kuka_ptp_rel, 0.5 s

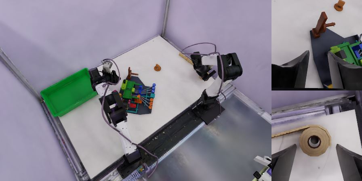R joints -25 83 39 -33 45 74, 182 -491 40, -16 -71 -69, -97 22 1, 87. L joints -9 123 92 -5 58 18, 496 85 135, 28 -91 -31, -90 -36 25, 43. Camera -167 411 1055, 45 -33 -83, -60 -80 0

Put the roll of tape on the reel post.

R: PTP_REL {A1 -2.30, A2 1.30, A3 -1.55, A4 5.21, A5 -0.50, A6 -3.29}
R: GRIP(87.3)
L: GRIP(44.3)
